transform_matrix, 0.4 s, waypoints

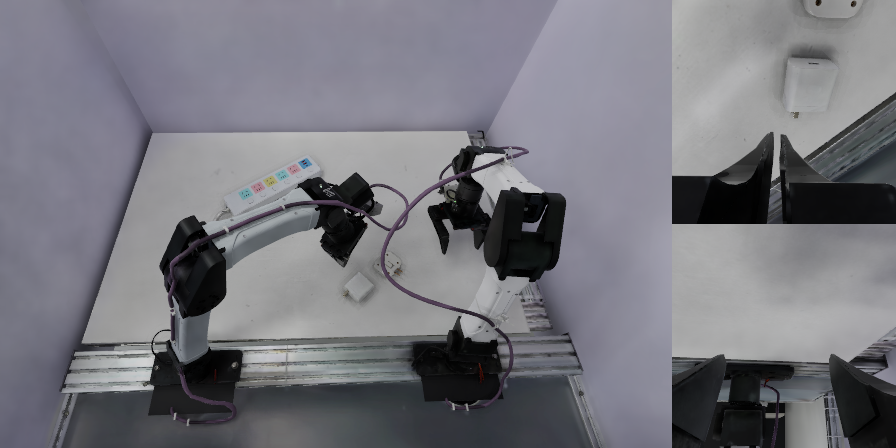R 267 -349 76, -22 -3 -97, 12 -99 0, 87. L 219 -43 108, 4 -31 -95, -65 -73 22, 7. Camera -123 -1 857, 51 -3 -86, -3 -100 2
right matrix: 0.967 0.124 -0.221 0.267 0.120 -0.992 -0.031 -0.349 -0.223 0.004 -0.975 0.076; gripper: 0.087
left matrix: 0.762 -0.646 0.039 0.219 -0.604 -0.733 -0.313 -0.043 0.231 0.215 -0.949 0.108; gripper: 0.007

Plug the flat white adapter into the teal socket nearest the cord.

right matrix: 0.967 0.126 -0.220 0.267 0.122 -0.992 -0.031 -0.349 -0.222 0.003 -0.975 0.076
left matrix: 0.673 -0.740 -0.016 0.183 -0.740 -0.673 0.015 -0.085 -0.022 0.001 -1.000 0.070; gripper: 0.077
